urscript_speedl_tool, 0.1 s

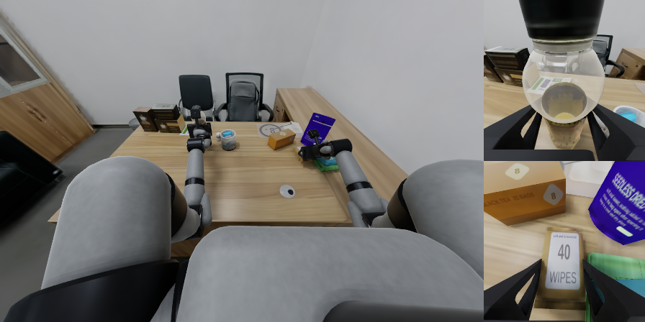R 361 511 562, -16 73 66, 98 1 22, 65. L -218 401 650, -17 21 96, 99 0 17, 67. Base. Camera 553, 1 72 69, 100 -1 0

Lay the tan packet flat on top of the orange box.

speedl(in_tool([0.134, -0.017, -0.094, 0.00, 0.00, 0.00]), a=5) # right
rq_move(188) # right
speedl(in_tool([-0.033, 0.031, 0.028, -0.03, 0.08, -0.06]), a=5) # left
rq_move(181) # left
set_base([0.000, 0.000, -0.01])
